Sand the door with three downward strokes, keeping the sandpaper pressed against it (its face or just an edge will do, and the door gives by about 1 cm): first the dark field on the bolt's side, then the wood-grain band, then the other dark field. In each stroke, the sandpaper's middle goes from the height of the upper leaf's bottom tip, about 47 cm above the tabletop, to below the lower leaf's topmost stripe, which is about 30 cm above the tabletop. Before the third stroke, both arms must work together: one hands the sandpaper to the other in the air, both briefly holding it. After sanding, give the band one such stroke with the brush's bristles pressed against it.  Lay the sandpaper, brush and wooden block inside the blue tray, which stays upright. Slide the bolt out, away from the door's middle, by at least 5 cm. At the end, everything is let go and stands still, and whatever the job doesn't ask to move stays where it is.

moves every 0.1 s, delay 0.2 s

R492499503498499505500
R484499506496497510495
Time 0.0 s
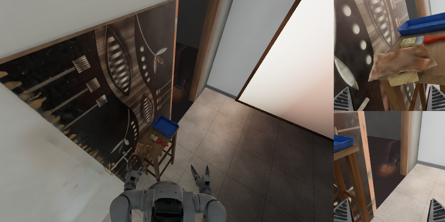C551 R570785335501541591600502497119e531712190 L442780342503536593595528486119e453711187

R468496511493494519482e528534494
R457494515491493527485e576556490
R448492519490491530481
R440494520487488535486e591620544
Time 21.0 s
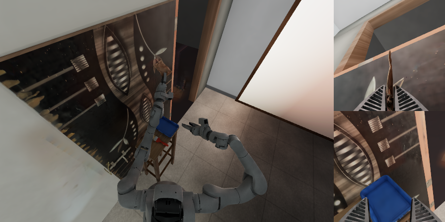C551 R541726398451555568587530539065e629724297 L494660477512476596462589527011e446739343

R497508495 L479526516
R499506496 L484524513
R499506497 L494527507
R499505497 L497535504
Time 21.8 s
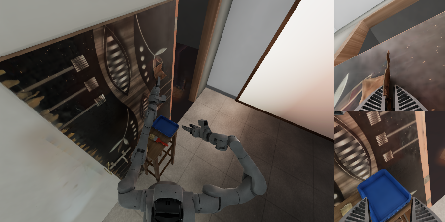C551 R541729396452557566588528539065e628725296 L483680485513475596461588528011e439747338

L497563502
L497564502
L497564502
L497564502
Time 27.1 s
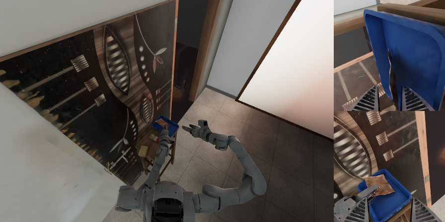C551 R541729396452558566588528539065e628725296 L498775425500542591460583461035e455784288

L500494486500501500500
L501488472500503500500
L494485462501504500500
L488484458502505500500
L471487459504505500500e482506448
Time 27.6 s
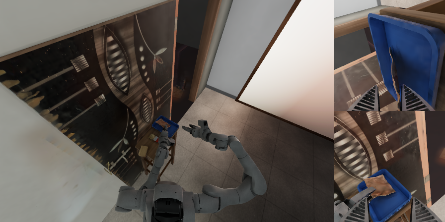C551 R541729396452558566588528539065e628725296 L497771418503542591459583463035e453785283

L454490461505504501500e474502435
L450494458505504501500
L450493458506504501500
R492503496500497498500 L450498456504504504500
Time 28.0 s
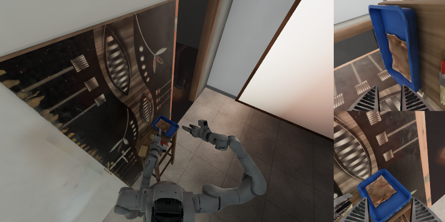C551 R541729396452558566588528539065e628725296 L482764403508535593457586472035e442786263

R484507493500494497500 L451503455502504506500
R469511486501489494508 L453508454500503508500
R458517481501485491508 L455515452497502510500
R451515478502482490510 L457522450494501513507
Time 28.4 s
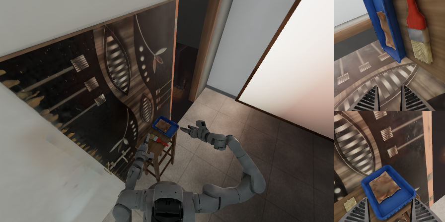C551 R535733394450560562586527544067e627726300 L458760388510528596452585480035e423774234

R447513478503480490507e478492539 L458527450492500516507
R445515478503480490510e474488540 L460533451490498517507
R445511477503479490507 L458537452489496518505
R444514477502479490510 L461546457488494519505
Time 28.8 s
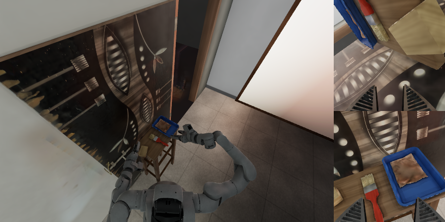C551 R515744384444569547575517564079e619726314 L438766370503533594435572476041e418749207

R444516479502480490507 L464554462486493519500
R444517478502480490509e453480538 L472560474484492516500e496505504
R444518477502479489507e450476534 L477566483484490514500e486531519
R443515476502479490510 L485564495485491514500
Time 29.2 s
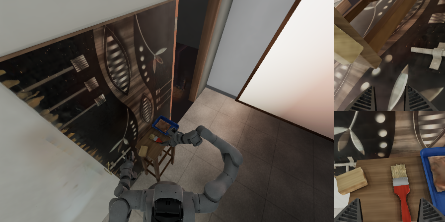C551 R492754374444577530555508583091e602724331 L422785355483547587420546460046e425737197

R442518475501480491507 L486563500486490514500
R446524476500483492507e440491516 L488560503487491513500
R450526479500486494505e450489510 L489559503487491512500
R462520489500493497500 L491543504491493509500
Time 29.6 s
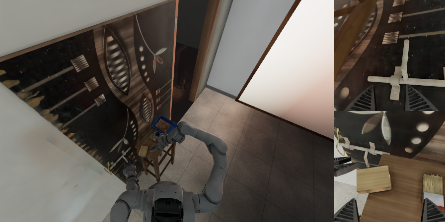C551 R470763366449584516531501595101e580718343 L414813350460559570421517441046e424754208

R472518495 L494528505494495506500
R485511498 L497514503497498503500
R494506496e500497500 L499505503e507504503
R499502499e503495501 Le506501499
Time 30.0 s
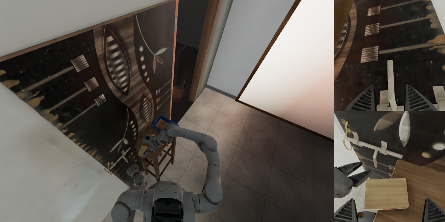C551 R456772363452587512523499597104e567717345 L411829350447562558426499433046e428768220

R500498502
R499498501
R499498501
hold
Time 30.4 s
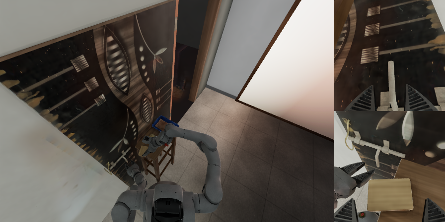C551 R456773362452587511523500597104e567717345 L411829351447561558426499433046e429769220

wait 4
R495509501
R489518502500499500500
R486525498
R486527496499498500500e497502500
R487526496e500495501
R488517502
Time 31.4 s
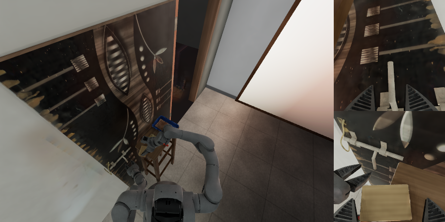C551 R451781364452587511521500598104e564721345 L411830351447562558426499433046e429769220

R493510501
R498506497
R500504497e506482503
R501504497e507477503
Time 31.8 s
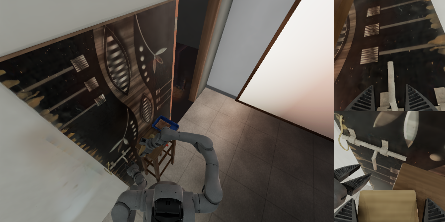C551 R448784365451586512521499598104e563720345 L411830351447562558426499433046e429769220

R500494502500499500495
R502498499499499499495
R501499500500500500492
R501501499500500500492e504488501
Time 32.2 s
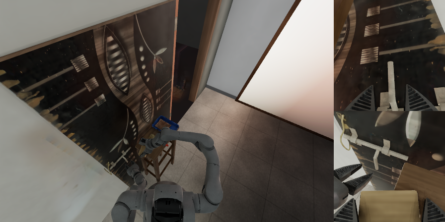C551 R448785365451587511520500598099e565715346 L411830351447561558426499433046e429769220

R501502499499500500492e504488501
R501502500500500499492
R502503500500501499495
R502503499500501500495
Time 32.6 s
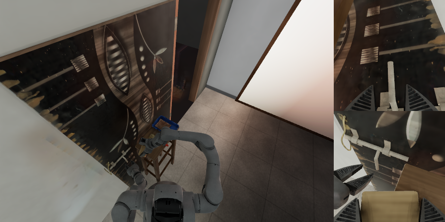C551 R448784364451586510520500598093e565714346 L411830351447561558426499433046e429769220

R501502501500500500506
R501502501
R502502501
R501502500
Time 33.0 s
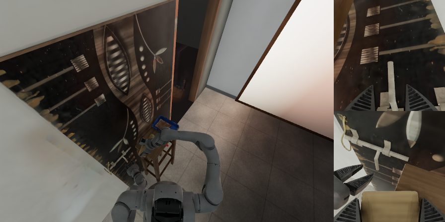C551 R448784364451586510520500598093e566713346 L411830351447561558426499433046e429769220

R501502499
R501502499
R501502500
R501485500
R501469499
R506460507500502500500
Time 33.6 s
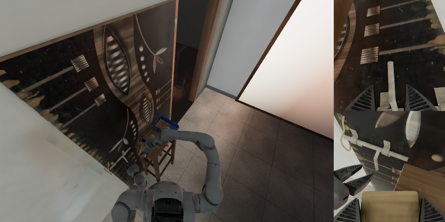C551 R448783364451587510520500598093e566710346 L411830351447561558426499433046e429769220

R512461516501503500500e510465499
R528475534502507500500e524474498
R539486543501510501500
R547495548500512501500
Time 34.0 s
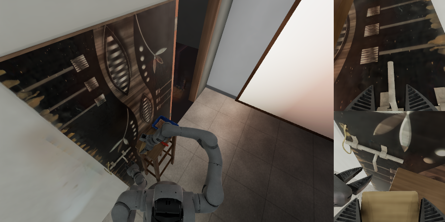C551 R454770370452587513525499597093e570702346 L411830351447561558426499433046e429769220

R550498550499513500500
R552500550499513500500
R552500551500513500500e529495492
R552501550499513500500e525494492
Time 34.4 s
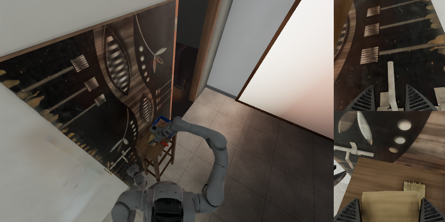C551 R474768390455586522541499591093e582700343 L411830351447561558426499433046e429769220

R549494553500513501500
R549494552500513501500
R550498550500512500500
R545503545500511500500
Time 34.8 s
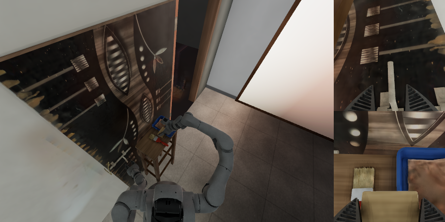C551 R495769410459587529557500582093e590699341 L411830351447561558426499433046e429769220

R540507539499510501500
R523521522499506501500
R509534509
R502533501e506513498
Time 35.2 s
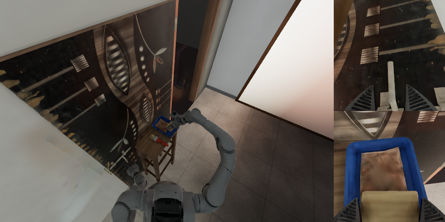C551 R510771424463587534567499574093e592701340 L411830351447561558426499433046e429769220

R500527500e505509498
R497511500
R498503499
R498501498500500501514
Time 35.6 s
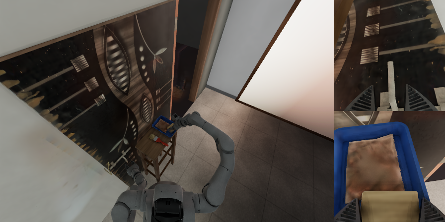C551 R512782426464587534568499574093e594705339 L411830351447561558426499433046e429769220

R497501497500500500508
R498501499
hold
hold
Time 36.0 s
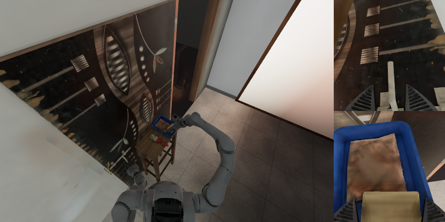C551 R512782425463587534568500574101e594705339 L411830351447561558426499433046e429769220

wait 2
R502485499
R504469497
R500462493502499502500
R497466487502498504500
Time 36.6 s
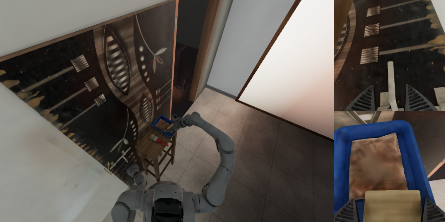C551 R512778424464587533568500574101e596704338 L411830351447561558426499433046e429769220

R489481471505495506495
R480492458507493509495
R473500446507491511492
R472502443508491512492
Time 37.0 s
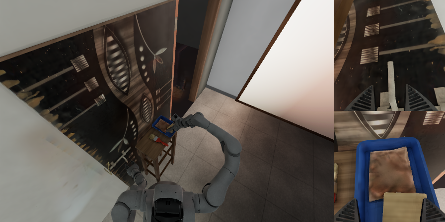C551 R506769412454581536562500579095e604703332 L411830351447561558426499433046e429769220

R472504447507492512492
R475505452506493511492
R481508470504495506492e510525485
R486512486502498503492e500521497
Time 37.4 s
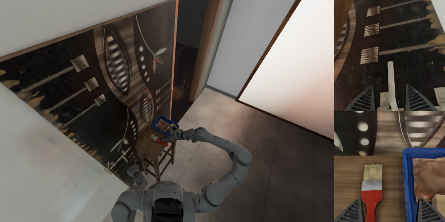C551 R495770393440571537553500585082e615711322 L411830351447561558426499433046e429769220

R493514494500500501492
R496505496499500500493
hold
hold
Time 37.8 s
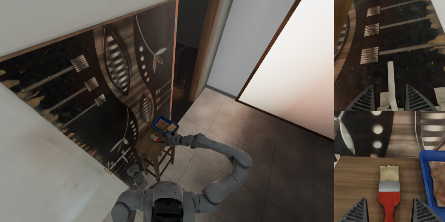C551 R490773387436567537550500587069e617717319 L411830351447561558426499433046e429769220

hold
hold
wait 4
R495507503
R490513506
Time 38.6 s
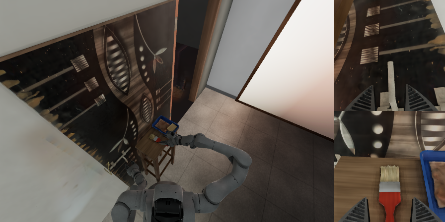C551 R489773387436567537550500587066e617718320 L411830351447561558426499433046e429769220

R486516507
R485517506
R485517506
R485517506
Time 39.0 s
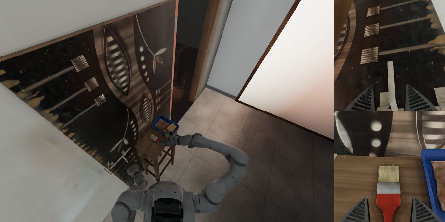C551 R486778390436568537550500586066e614720323 L411830351447561558426499433046e429769220

R485516506
R486516505
R491509503e493512502
R496503500e498508500
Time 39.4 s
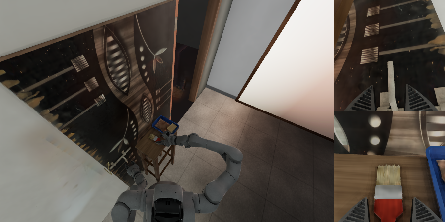C551 R481785393436568537550500586066e610723326 L411830351447561558426499433046e429769220

R499502499500501501496
hold
R499499500500500500492
R499497500500500500492
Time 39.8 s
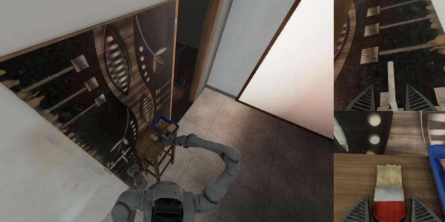C551 R480786393436567537551500586063e608726327 L411830351447561558426499433046e429769220

R499498500500500500492
R500497501501500500492
R500498501501500500492
R500498501501500500495
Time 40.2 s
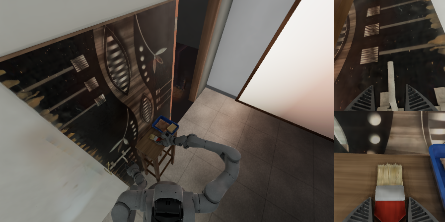C551 R479787393436567537551501586052e608726327 L411830351447561558426499433046e429769220

R500498502501500500495
R500498502501500500506
R500498501
hold
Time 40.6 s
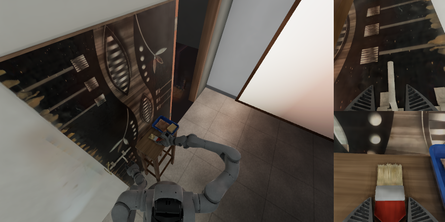C551 R479786393436567537551500586052e608726327 L411830351447561558426499433046e429769220

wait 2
R500484500500500500490
R500469500
R499455502500500501490
R499448504501500502490
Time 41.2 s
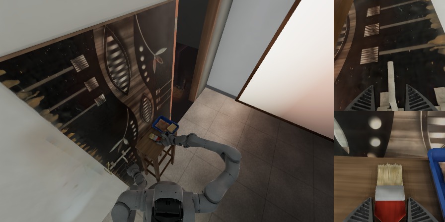C551 R479782393436567538551500586052e608724327 L411830351447561558426499433046e429769220

R497442510503501504490e497485505
R495440514503501505490e495488506
R493443514503501506490
R491441514503500507490
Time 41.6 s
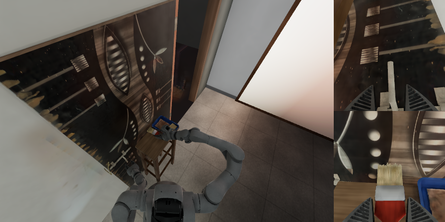C551 R478758396433563540551499586052e608716329 L411830351447561558426499433046e429769220

R489437514504500508490
R488435514504500508490
R487434513504500508490e487490510
R487434514504500508490e485492511
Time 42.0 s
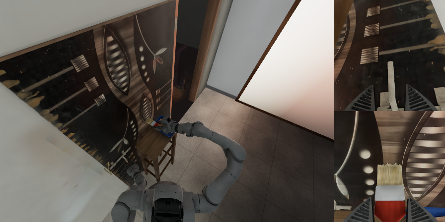C551 R476734404429554546553499584052e606710332 L411830351447561558426499433046e429769220

R488445512502499508490
R489443513502499508490
R488435514504500508490
R487433514505500508490
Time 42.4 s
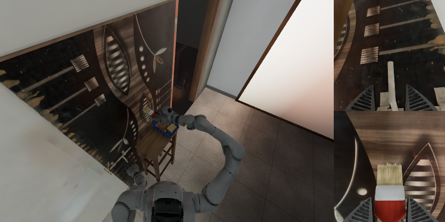C551 R472704413424541550555499584052e600704336 L411830351447561558426499433046e429769220

R486433512504499508490e476487511
R487433513504499508490e473487511
R486442512503499508490
R486441513504499508490
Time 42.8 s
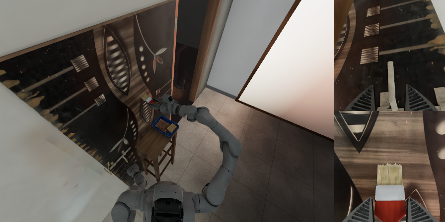C551 R469678419421529554556499583052e594697339 L411830351447561558426499433046e429769220

R487439511504499507490
R488443509504499507490
R490460505503499505490e480488503
R492477501501499503490e485494503
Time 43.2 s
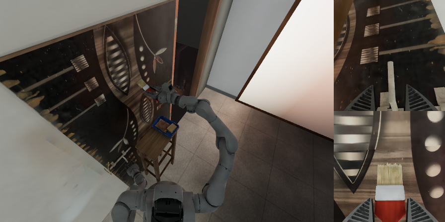C551 R466653427419517557557500582052e585690341 L411830351447561558426499433046e429769220

R493495497
R496501497
R497501496
R497501496
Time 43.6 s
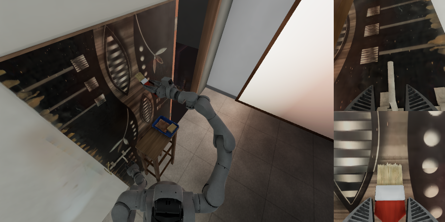C551 R465646428419514557558500582052e580687342 L411830351447561558426499433046e429769220

R497501497
R497501497
R498501498
R499501498
hold
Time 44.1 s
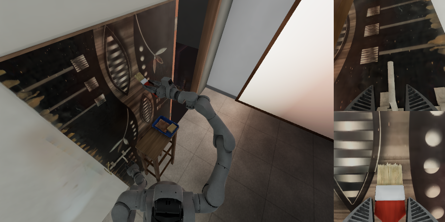C551 R464646428418514556557500582052e580688342 L411830351447561558426499433046e429769220

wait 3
R496512502
R491523505
R491531510
R491535512
R491537513
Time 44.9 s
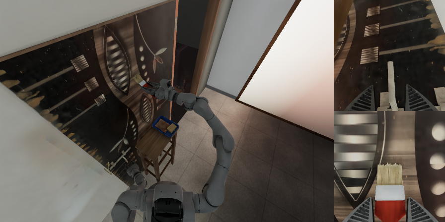C551 R461651427417514555555500583052e580691343 L411830351447561558426499433046e429769220

R491537513
R496543510498502497490
R499549507497502495490e498524502
R501555506496501494490e498525501
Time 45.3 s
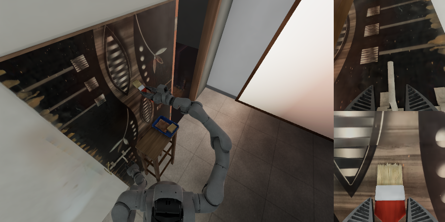C551 R457665430418514555555500583052e581699344 L411830351447561558426499433046e429769220

R500560504495501494490
R501560503495501493490
R502560504495501492490
R503558505496501493490
